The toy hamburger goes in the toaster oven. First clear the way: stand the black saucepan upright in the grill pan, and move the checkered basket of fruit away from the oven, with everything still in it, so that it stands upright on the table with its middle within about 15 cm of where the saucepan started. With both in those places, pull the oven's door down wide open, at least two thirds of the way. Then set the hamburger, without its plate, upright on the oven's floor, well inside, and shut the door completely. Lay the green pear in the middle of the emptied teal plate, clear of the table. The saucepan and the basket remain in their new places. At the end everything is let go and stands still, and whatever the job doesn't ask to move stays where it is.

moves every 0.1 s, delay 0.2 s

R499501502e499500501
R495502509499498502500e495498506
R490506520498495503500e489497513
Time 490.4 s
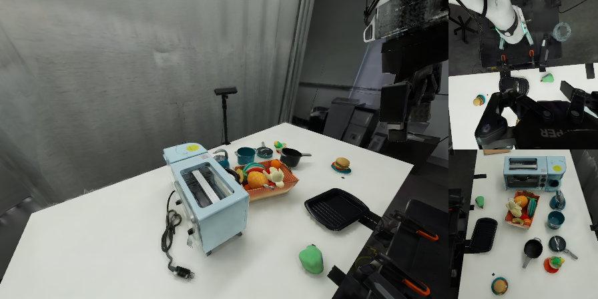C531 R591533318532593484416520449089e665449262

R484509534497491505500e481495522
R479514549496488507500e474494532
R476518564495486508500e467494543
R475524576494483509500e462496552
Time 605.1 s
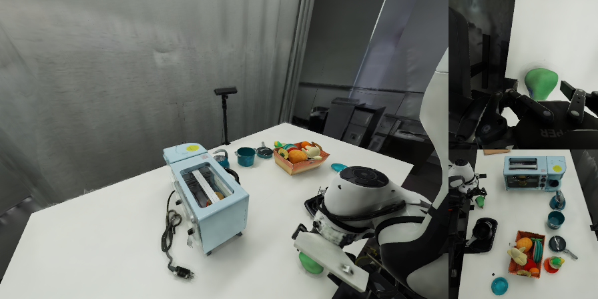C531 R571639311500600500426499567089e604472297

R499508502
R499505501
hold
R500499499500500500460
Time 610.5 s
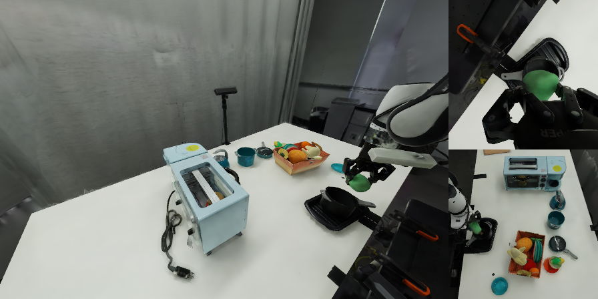C531 R629606363496600495403497523059e652450299

R540514560505487495490
R540515558504487495490
R539516557503488496490
R537516556502488496490
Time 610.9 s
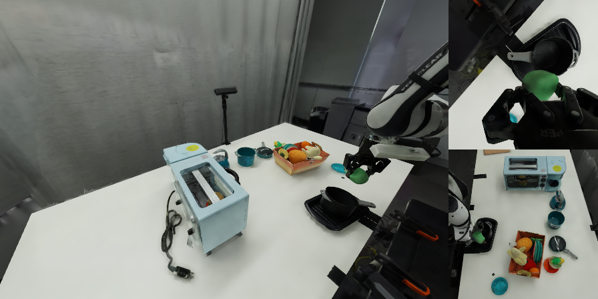C531 R639609377497600499401497512059e644454307

R536517556501488496490
R535517556501488496490
R535519556501488497490
R535520555501489497490
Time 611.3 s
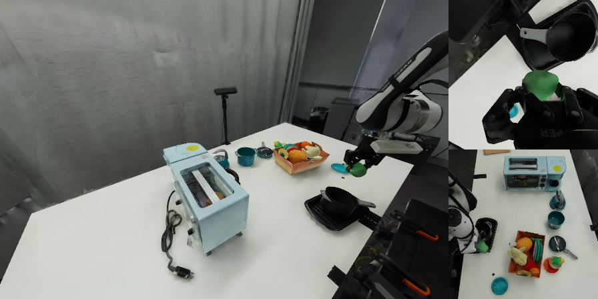C531 R646611388498600499400498503059e641458315

R535521554501489497490
R535521554500488497490
R534521553500488498490
R534522554500488498490
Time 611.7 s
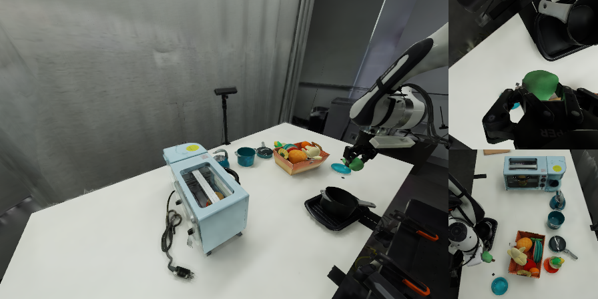C531 R654613401498600500400498494059e640463324

R534523554501489498490
R534524553501489498490
R533529551500488498490
R532533550500487498490
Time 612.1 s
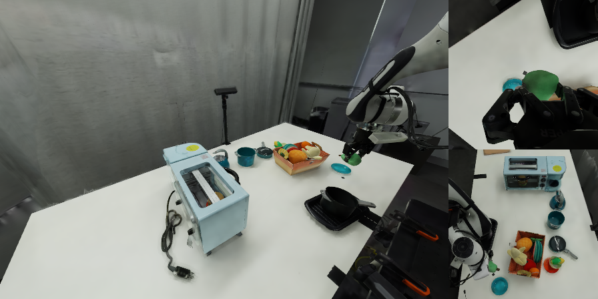C531 R662615414499600500401499484059e642469332

R532536548500487498490
R527544539500490498490
R521548529500493498490
R516549521500495498490
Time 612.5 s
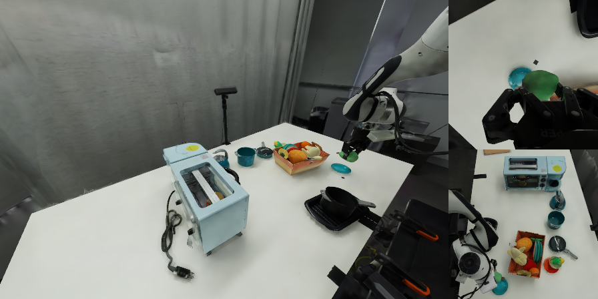C531 R669620425499600500403499475059e644477341

R512545517500496499490
R511540516501497499490
R511532515
R511528513502498499490
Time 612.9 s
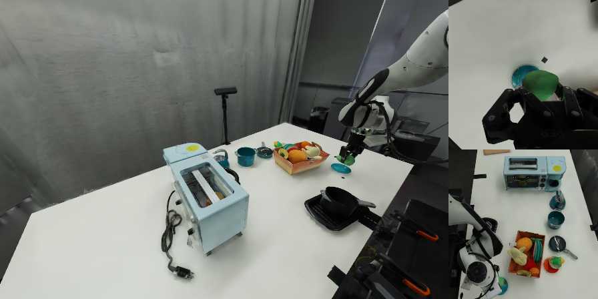C531 R670629428499600498404499472059e645484346

R511526511502498499490
R510525510502498499490
R510526509502498499490
R510526508502498499490
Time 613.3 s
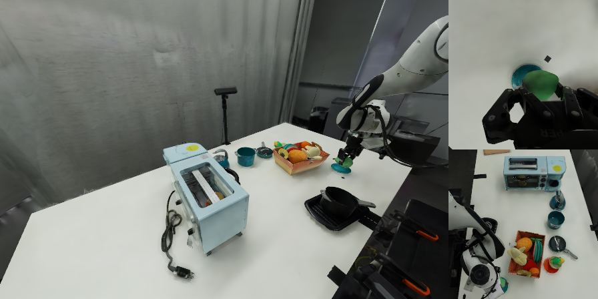C531 R671633429499600498404499472059e645488349

R510527508503498499490
R511524508503498499490
R511521508503498499490
R511518507503498498490
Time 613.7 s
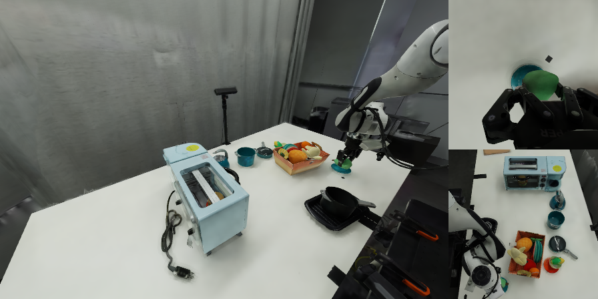C531 R670635430499600498404498472059e645490350

R510517507503498498490
R510516507502498499490
R508515505
R507511504
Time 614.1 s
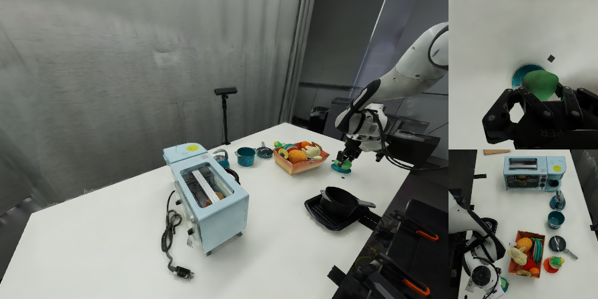C531 R672638430500600499404499472059e646492351

R504506503
R500501502
R498498501
R497497500
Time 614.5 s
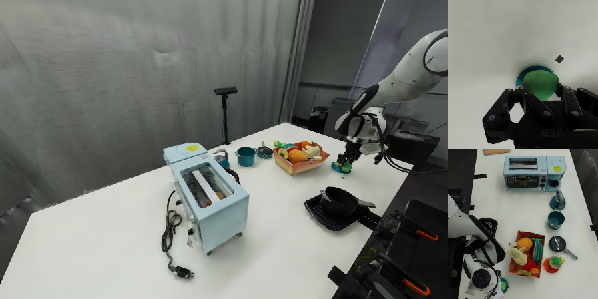C531 R674641432500600500404500471059e647494352

R498497498
R499498497
R500498497
R500498497
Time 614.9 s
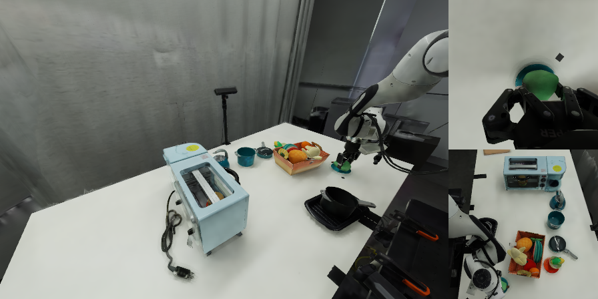C531 R673641432500600500404500471059e647494352

R500498497
R500498497
R500498497
R500498497
R500498497
R500498497
R500498497
R500498497
R499498498
R499498499
R500499499
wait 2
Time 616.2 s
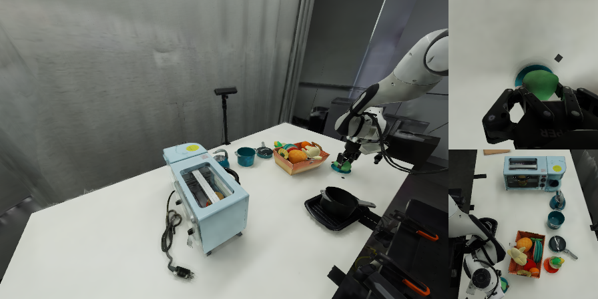C531 R673640431500600500404500471059e647494352

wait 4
R500500501500500499523
R500500501500500499523
R500501501500500500523
R500501500500500500517
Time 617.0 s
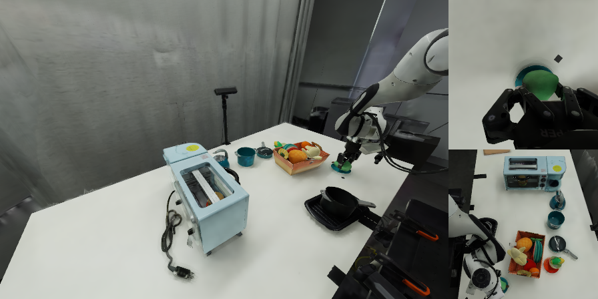C531 R673640431500600500404500471065e647494352

R500501500500500500508
hold
hold
hold
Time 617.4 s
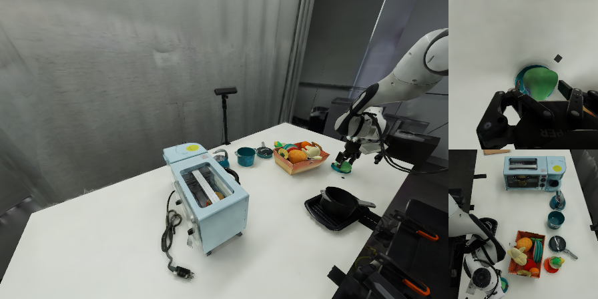C531 R673640431500600500405500470081e647492351

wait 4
R500476500
R500452500
R500429500
R498414497
R496417494
R495426491
